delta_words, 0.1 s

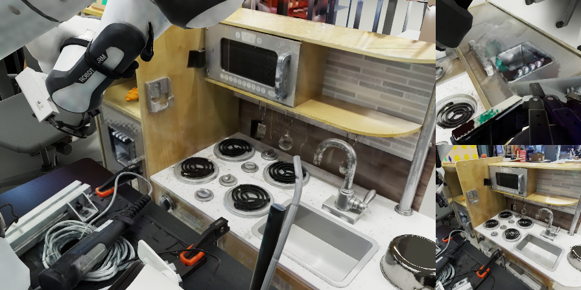R -314 422 883, 1 83 56, -56 -46 69, 0. Camera 650, 0 51 86, 100 0 0

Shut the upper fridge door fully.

R right 39 away 17 tipnear 1 tipright 8 close 1
